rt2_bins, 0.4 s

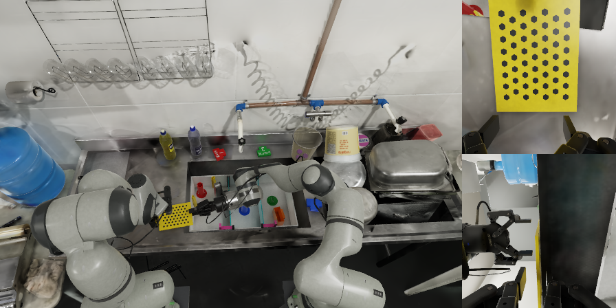R 400 177 6, -25 97 0, -1 0 -100, 29. L 380 337 27, 0 0 -100, -99 -13 0, 84. Camera -122 16 1250, 56 -3 -83, -5 -100 0

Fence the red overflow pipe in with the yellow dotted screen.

0 127 131 127 128 128 128 169 128 128 128 128 128 128 12
